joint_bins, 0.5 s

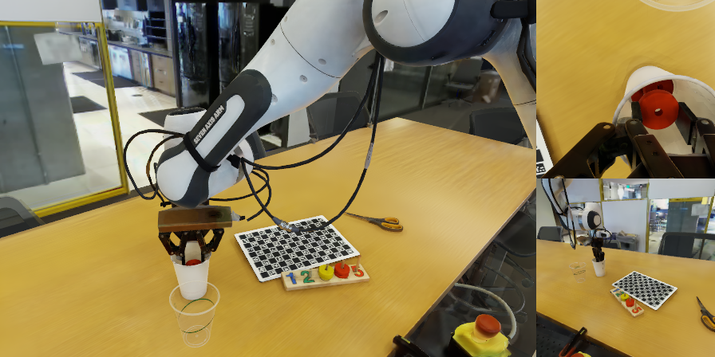R joints 5 35 2 -106 -2 142 44, 638 87 84, -1 2 -100, 58 82 1, 37. Camera 105 450 593, 60 -68 -42, -74 -68 4

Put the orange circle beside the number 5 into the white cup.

128 128 128 128 128 128 128 0
